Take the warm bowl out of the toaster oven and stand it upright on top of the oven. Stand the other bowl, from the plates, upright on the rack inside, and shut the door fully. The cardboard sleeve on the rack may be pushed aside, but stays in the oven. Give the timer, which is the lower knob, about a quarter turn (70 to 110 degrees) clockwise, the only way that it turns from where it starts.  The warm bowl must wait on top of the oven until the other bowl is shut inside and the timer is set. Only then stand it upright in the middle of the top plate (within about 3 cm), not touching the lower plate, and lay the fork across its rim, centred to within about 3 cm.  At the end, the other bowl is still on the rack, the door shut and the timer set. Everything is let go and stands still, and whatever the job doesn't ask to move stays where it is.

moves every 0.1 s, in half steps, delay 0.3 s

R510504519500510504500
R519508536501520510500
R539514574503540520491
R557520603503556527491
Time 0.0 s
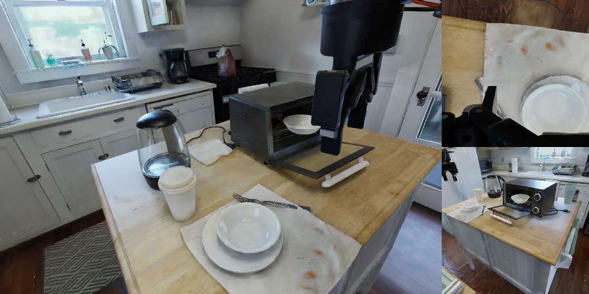C528 R541540314508600499428505430089e635438256

R573522623504568534486
R580520632505574537493
R583520631505576540488
R579520629505578540493
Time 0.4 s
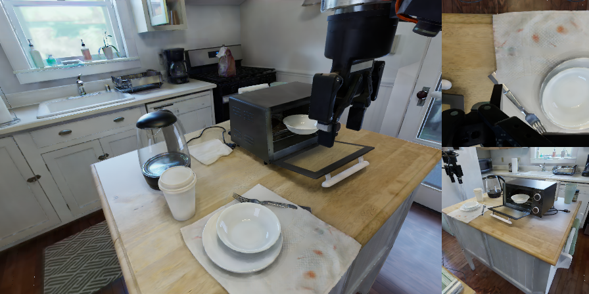C528 R547544328497600499415497448077e637438257

R579520629505578540486
R578520628505578537492
R576522631505578537486
R575526636505578537493
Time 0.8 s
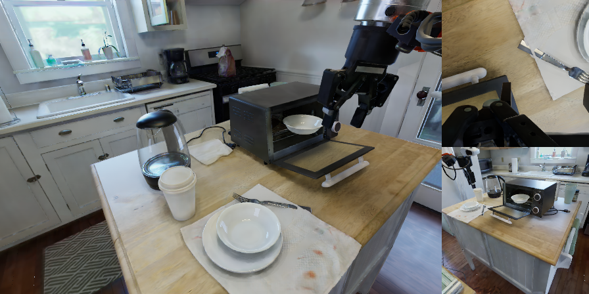C528 R559548350479598506403480483064e639438258

R575530640503578536488
R576532643503578536493
R575534645503576536488
R570534649504574534493
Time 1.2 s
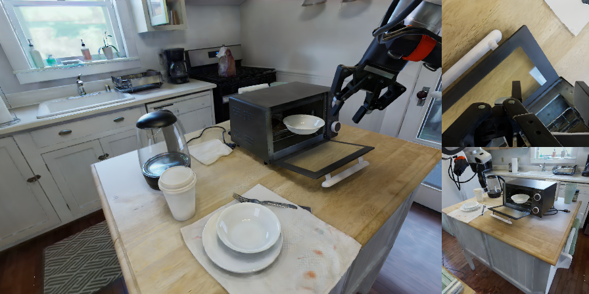C528 R571551369465592520410461520048e638438263

R547540641508564532489
R523534607507542520500
R509540599509536517500
R503532577509526509500
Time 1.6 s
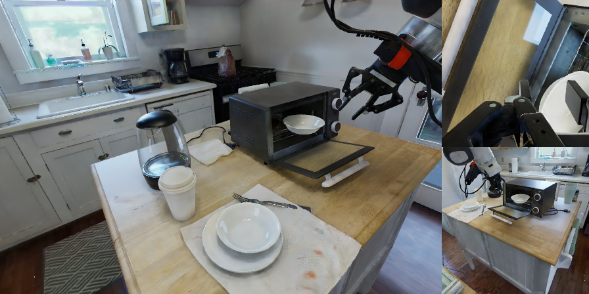C528 R583555388458584536434445552036e634439273

R490540572513522510500
R479550571516520509500
R481540556513514505500
R487530543509508500500
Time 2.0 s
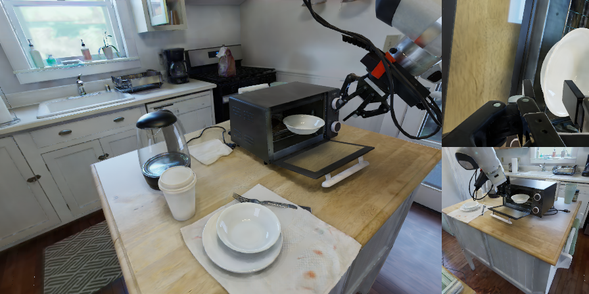C528 R584561398458579545448438559032e627442283

R496514532506504497500
R499500522505504496500
R500494516504502497500
R501492514
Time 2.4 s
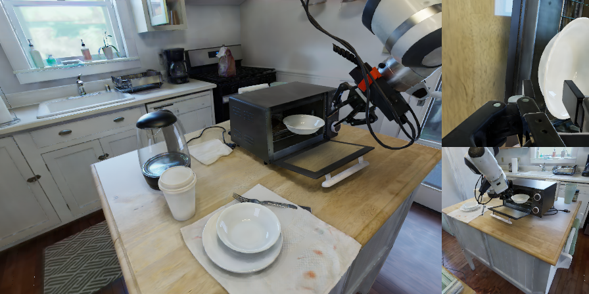C528 R581567403457575550453434559032e622445290

R501496510
R502500505
R501502503
hold
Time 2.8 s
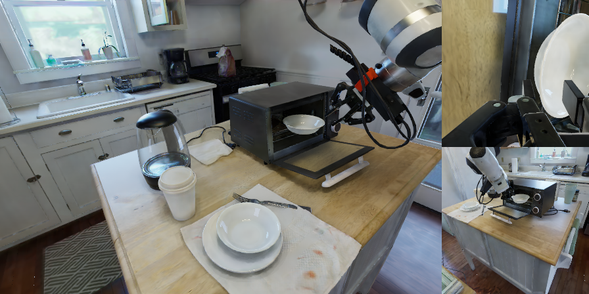C528 R581566405458575551453434559032e621446291

hold
hold
hold
hold
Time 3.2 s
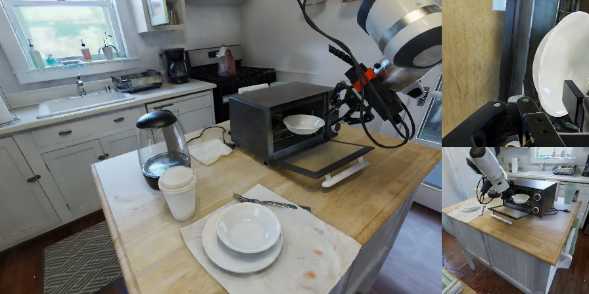C528 R581566405459575551453434559032e621446291

R497518514
R489538528
R481550538
R475558541
R471554539
R470548538
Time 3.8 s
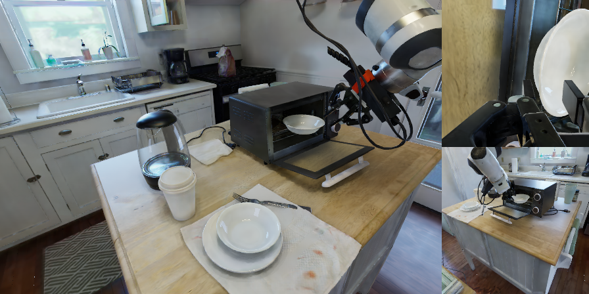C528 R581569407459575552453434559032e619448294

R477530529
R482514520
R489502512
R490496506
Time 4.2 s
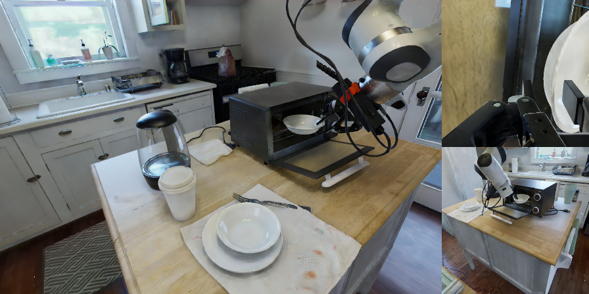C528 R578576411460576551453435560032e614452300

R491494504
R492494502
R495496502503498504468
R497496501501500503468
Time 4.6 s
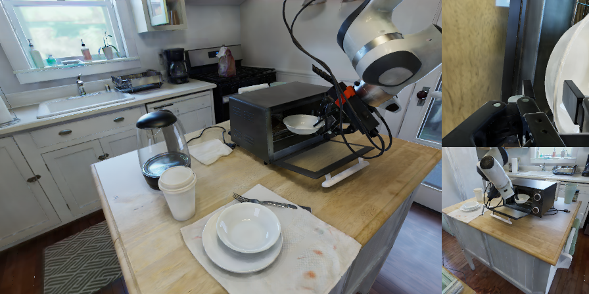C528 R577577413460576551453435559032e613453302

R500498500502500501473
R502498501500500500483
R503498499500500500493
R501498498500500500495
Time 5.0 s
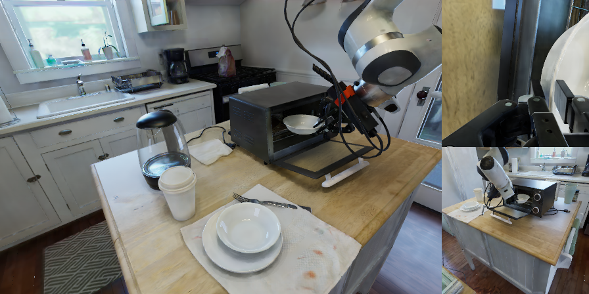C528 R576577413459575552453434559007e613453302

R501498498500500500495
R499498497500500500495
hold
hold
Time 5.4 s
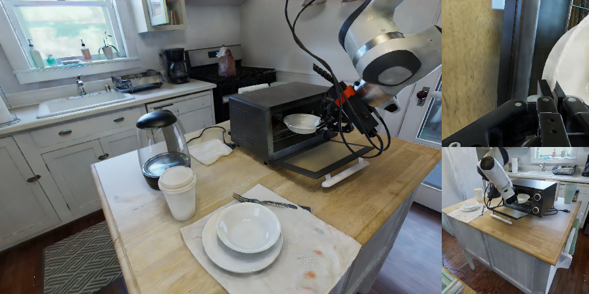C528 R576577413459575552453434559005e613453302

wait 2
R503486490
R509472484
R520470463
R533472445
R528478449
R520482461
R509484475
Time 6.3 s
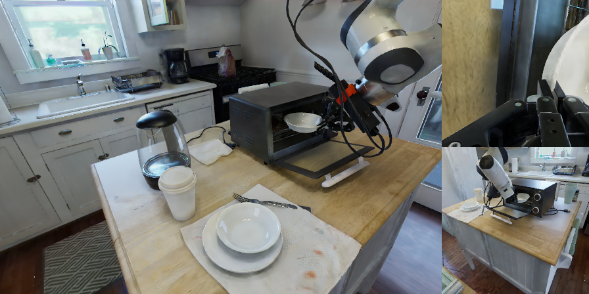C528 R578575411459575552454434559005e614452300

R504488484
R504490489
R505492491
R503494495
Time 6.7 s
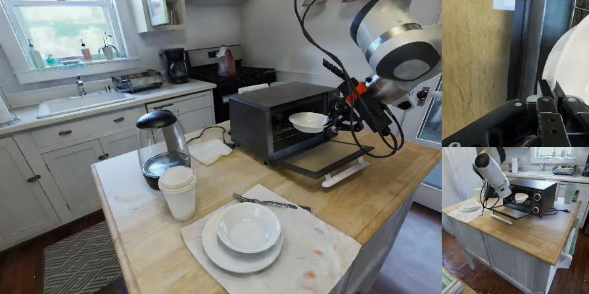C528 R580574407459575552453434559005e617450297

R504496497
hold
hold
hold
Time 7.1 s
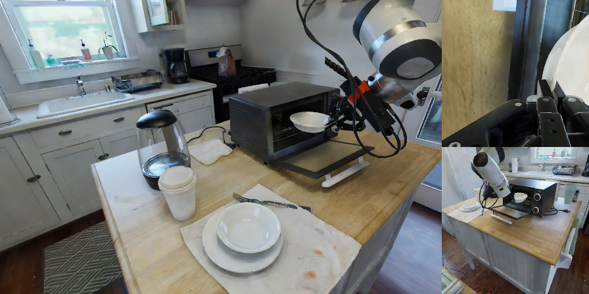C528 R580573406458575552454434559005e617449296

hold
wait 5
R516498472
R534496443498498499495
R550474411498494499495
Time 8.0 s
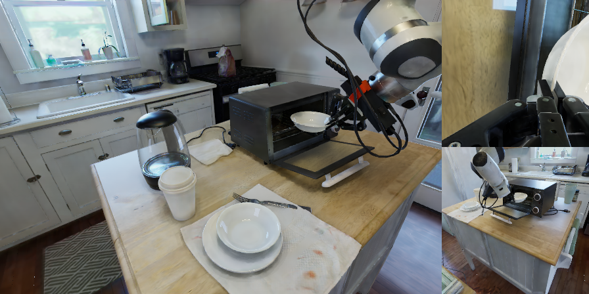C528 R580573406459575552453434559005e618448295

R560446389500490500495
R540396408501486503495
R517356432501484503495
R493332459500484504495
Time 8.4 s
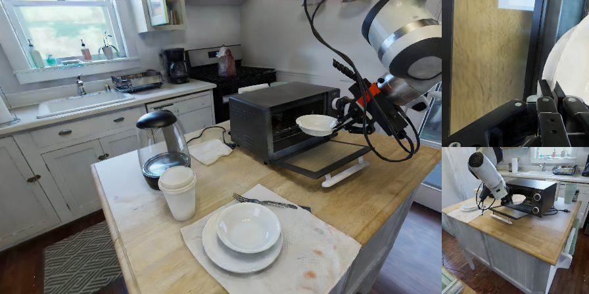C528 R586573398460577551452436559005e622445290

R479324472499486506495
R458346497497486505495
R440372517495484504495
R423432551494486503495
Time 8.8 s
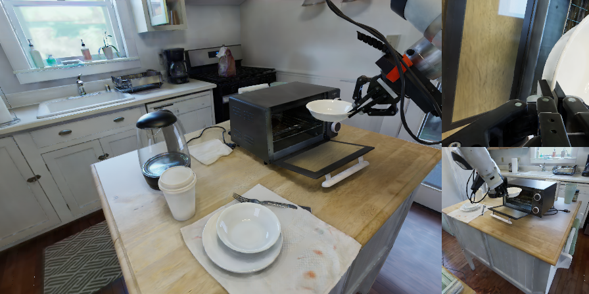C528 R587552394456576548446435553005e633440275

R409480585492488502495
R399518611489490499495
R392540632489490496495
R384552642489490496495
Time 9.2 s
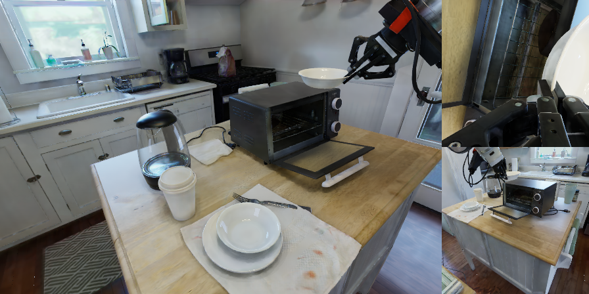C528 R578533398450573547444432547005e636439270

R384554643490490497495
R404568618491492500495
R426580592491494500495
R452580558491496500495
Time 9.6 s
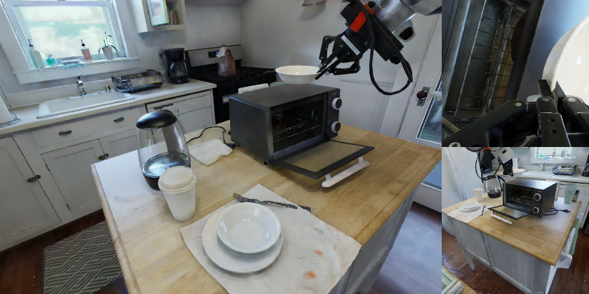C528 R564535414449574544441433545005e627443284

R469570535492498502495
R481546522495498502495
R487526516
R489514512
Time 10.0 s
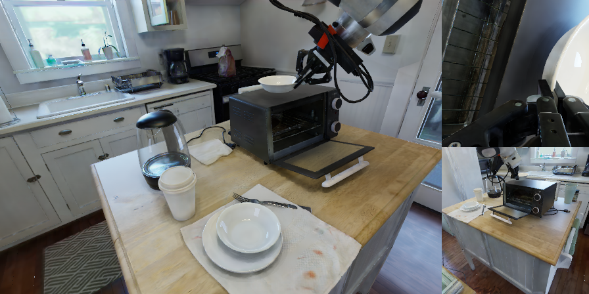C528 R556545423449575542440434546005e619448296

R490510510
R491510509496498503514
R492512507496498503509
R493510505496498503522
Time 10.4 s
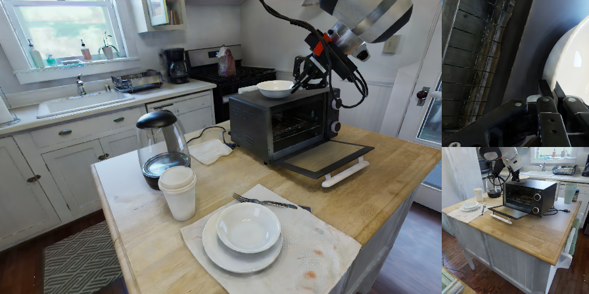C528 R556546425449576541440434546005e617450298

R494510503495498502512
R496510500496498500511
R497508498
R497508496
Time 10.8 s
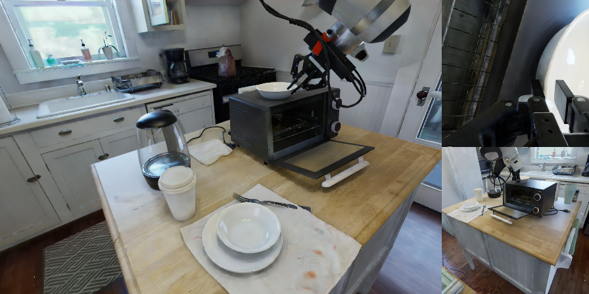C528 R555546426449575541440434546027e617450299

R498508495
R500506496
R501504498
hold
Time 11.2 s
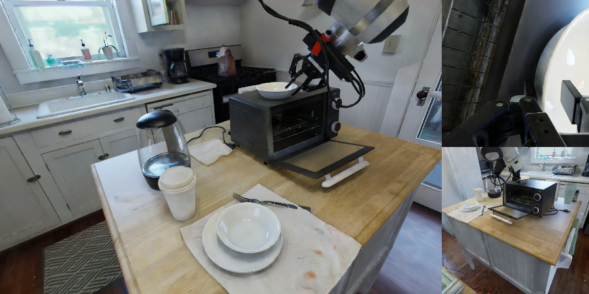C528 R555547426448575541440434546028e617451300

hold
hold
hold
hold
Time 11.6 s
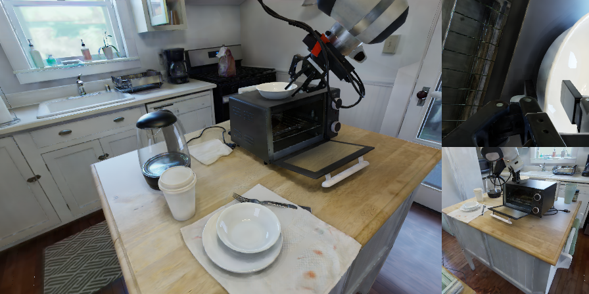C528 R555547425448576540440435546028e617451300

R515478490
R528456479
R534440448502494501500
R534432414501486503500
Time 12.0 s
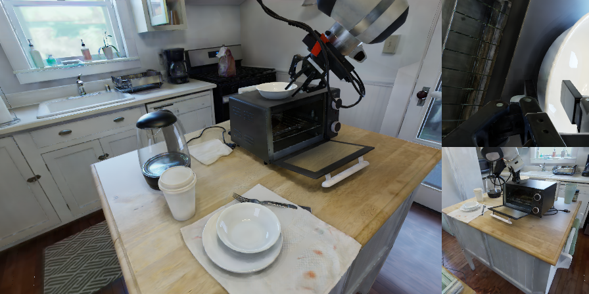C528 R555547426449576540440435546028e618450299

R520452362501472503500
R505476322501458503500
R493504299502452501500
R483520292503452502500
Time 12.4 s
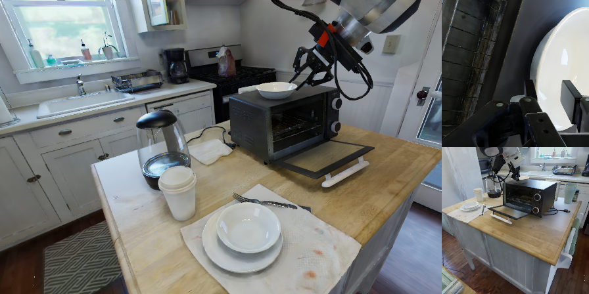C528 R557540421446576537438435544028e621447294

R476538297505458503500
R470552303505464503500
R467566312505468503500
R467576321505472503500
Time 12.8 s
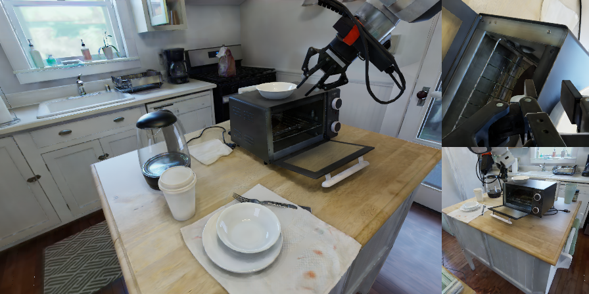C528 R555543395439576523430435529028e627442282

R471582330506476501500
R473584339509478500500
R476586342510480499500
R476586345510480499500
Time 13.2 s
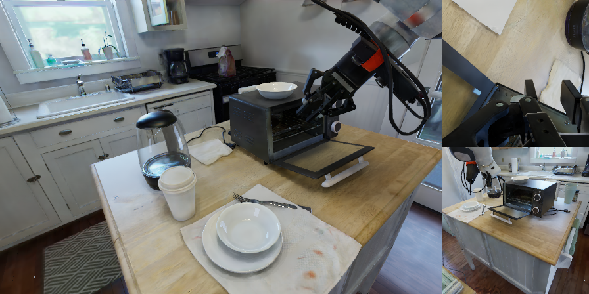C528 R547554369435575511427434519028e628440276

R477588352511480497500
R478592359509482496500
R473600391510486494500
R468608422508490493500
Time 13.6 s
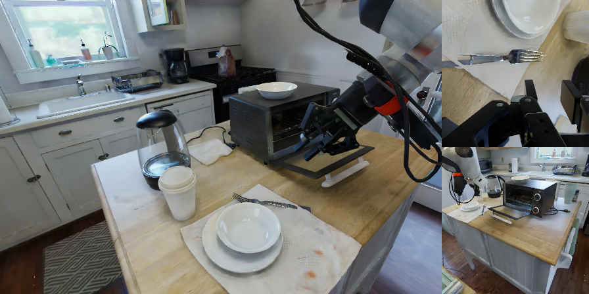C528 R539567346432573503427432510028e625440274

R467608461509494491500
R465604489509498491500
R478578506509502491500
R492554510508502490500
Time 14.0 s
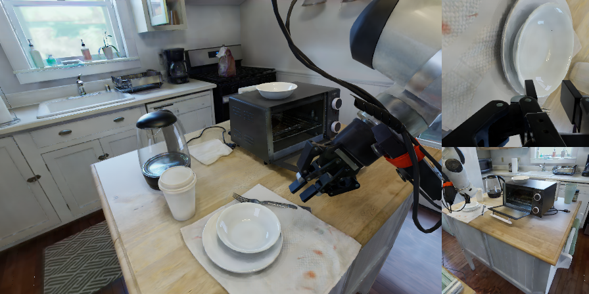C528 R532579330431572498428431504028e619442277

R504532509508502490500
R510516506509502491500
R514508503509502491500
R518508501509504491500
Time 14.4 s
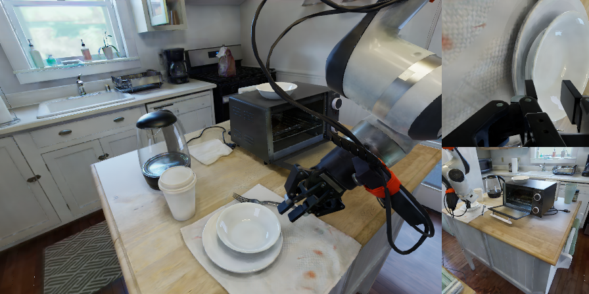C528 R527588330431572498427431503028e611446284

R515506497506502494500
R511504497
R508502498
R508500498
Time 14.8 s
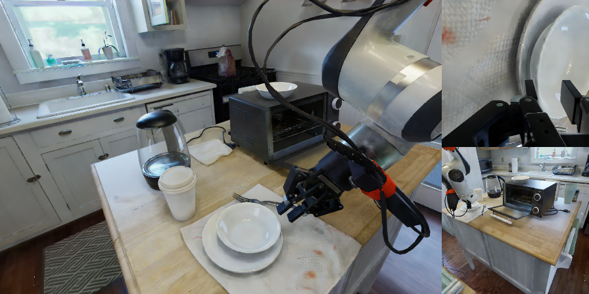C528 R528589331433574501426433502028e610446284

R506500497
R505500496
R504498497
hold
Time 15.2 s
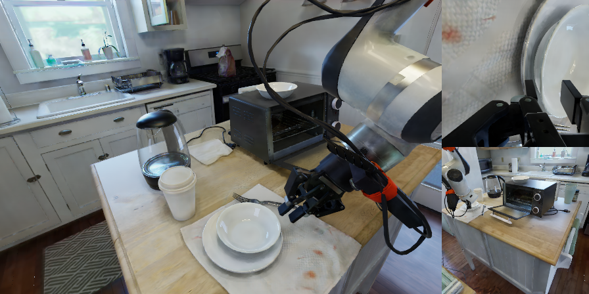C528 R529589331434575501425434501028e610446284

R500496500
R500496500
R500496500
R500496500
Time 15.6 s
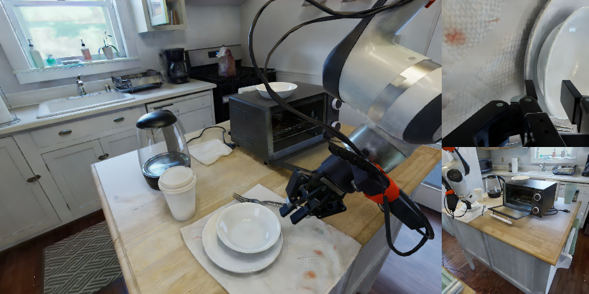C528 R529589330434575501425434501028e610446284

R500496500
R500496500
hold
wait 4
R486514501500500500494
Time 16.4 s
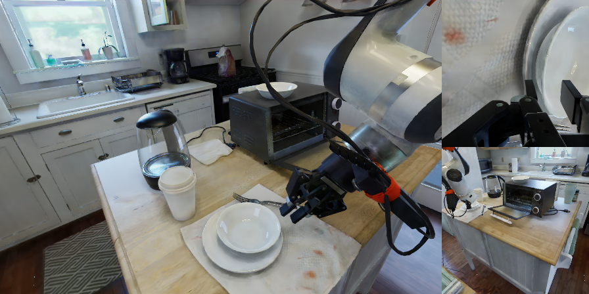C528 R529589330434575501425434501028e610446284

R474528502500500500494
R465536501
R458546502
R455550502
R454552504
R462544506
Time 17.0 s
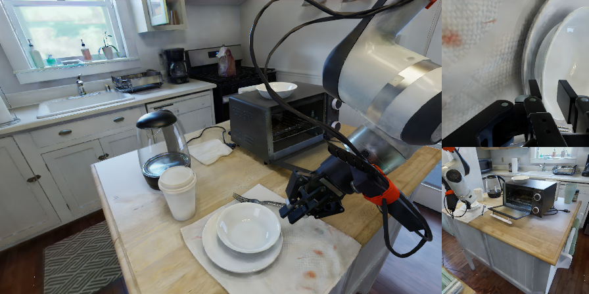C528 R527590330433574502426433502022e609447285

R473536508
R480526507499500497487
R484520507501500498487
R485518506501500498491
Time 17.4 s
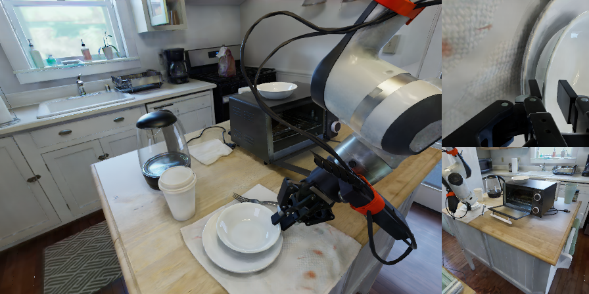C528 R524594330433574501426433502022e605450287

R488516505
R489516503
R494514503
R498510503
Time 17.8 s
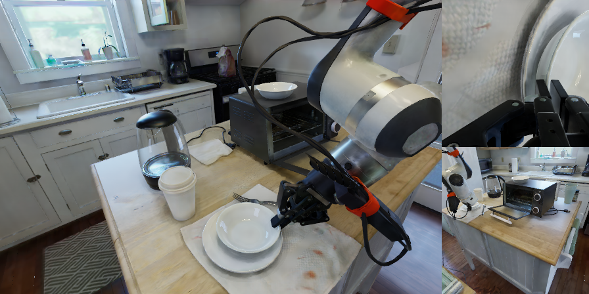C528 R523595330433574501426433502009e604451289

R500504504
R504500505
R505498503
R506498501
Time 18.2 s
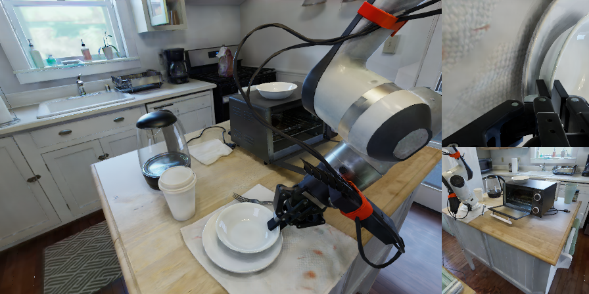C528 R521597330433574501426433502009e602452290

R504498500
R504498500500500500491
R504498500500500500491
R504498500500500500494
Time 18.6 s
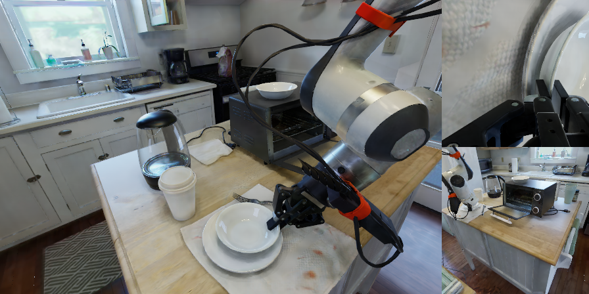C528 R521597331434575501425434501009e602452290

R502496497
R500496496
R500496496
R499496497
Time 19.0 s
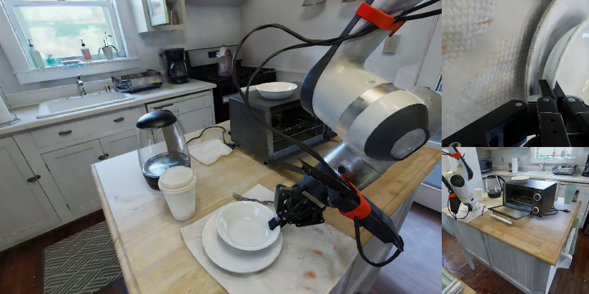C528 R522597331434575502425434502005e602452289

R499496497
R499496497
R499496497
R501472498
R501448498
R503428499
R504416497
R506434494
R508456490
R508478490
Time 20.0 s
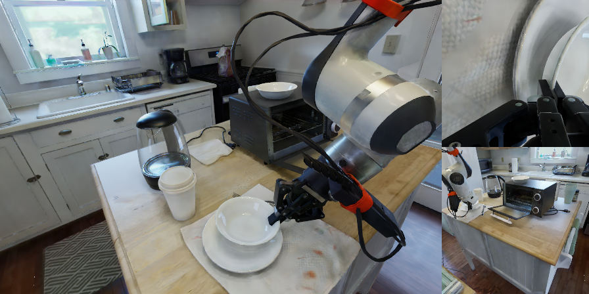C528 R521591332433574502426433501005e605450287

R507494492
R504498493
R501498494
R500498496
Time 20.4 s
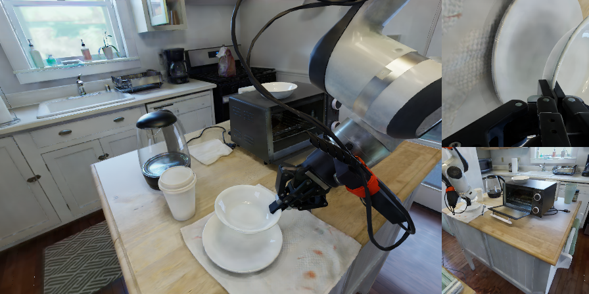C528 R522586331433574502426433501005e609447283

R500496500
R501496503
R502496505
R503498504
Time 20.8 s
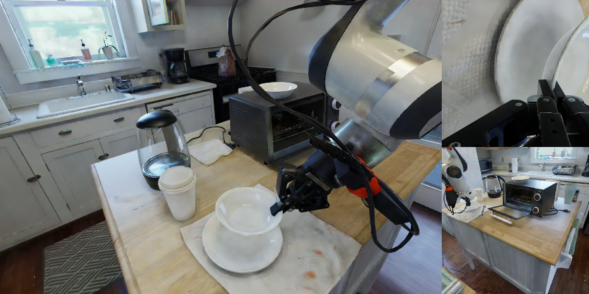C528 R522586330434575501425434501005e609447283

hold
hold
hold
hold
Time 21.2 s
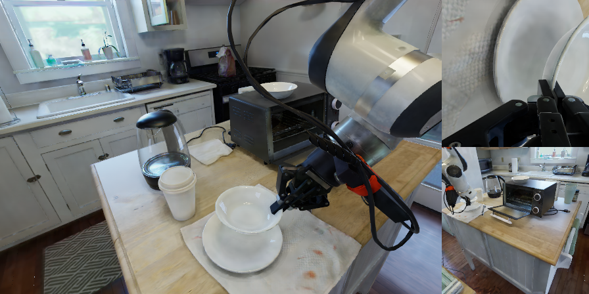C528 R522585331434575501425434502005e609446283

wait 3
R498466499
R500432500
R531414526501512503496
R566408550501522503496
R604436576503532504496
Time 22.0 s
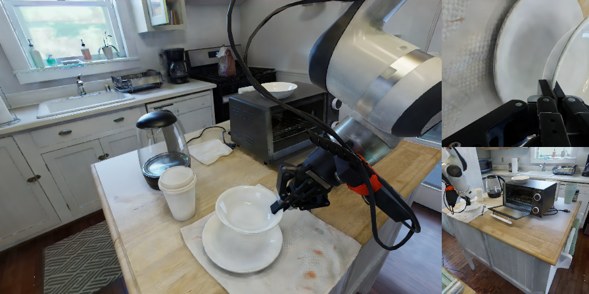C528 R522583331434575500425434501005e612445281

R628464592502538505496
R640488598502540505496
R636500601501542507496
R631502602502542508496
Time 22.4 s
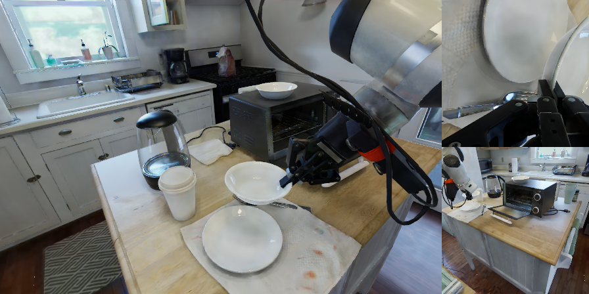C528 R533572341434574510426433509005e620442276

R623500603501540510496
R622498605503540511496
R620496606505540512496
R621496608505540512496
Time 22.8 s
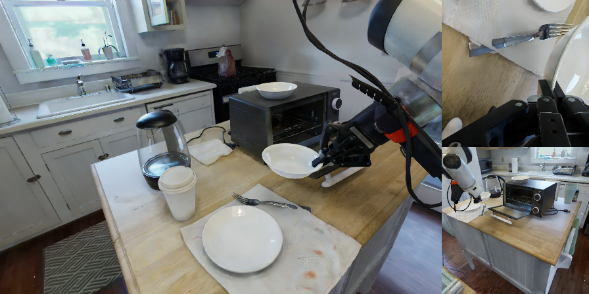C528 R555573356438574525430433526005e626440276

R621498608506540510496
R617500615506540510496
R613502622509540509496
R576508639509538509496
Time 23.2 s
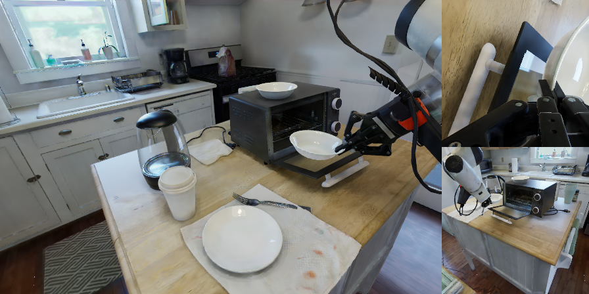C528 R576573371443572538440431540005e629440278

R543516650509538509496
R492522651510532508496
R457528648510526506496
R441534639508520502496
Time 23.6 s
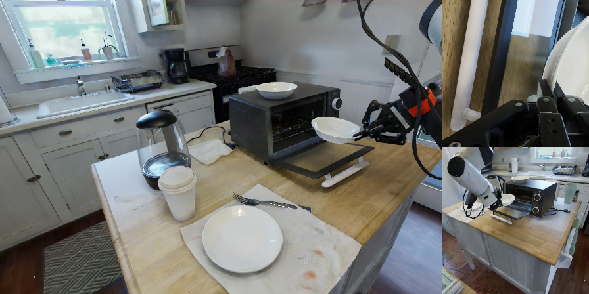C528 R591571387449568552453427549005e630442283

R434536630507516499496
R439534622505512496496
R446530614503510495496
R451528608501506494496
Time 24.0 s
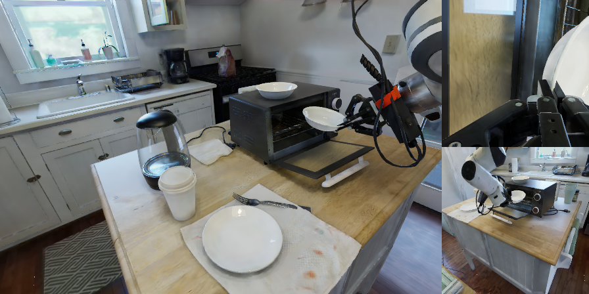C528 R584571404451563560463422551005e624446293

R453526604500506496496
R453528602500506496496
R452530599498504495496
R464542576498502495496
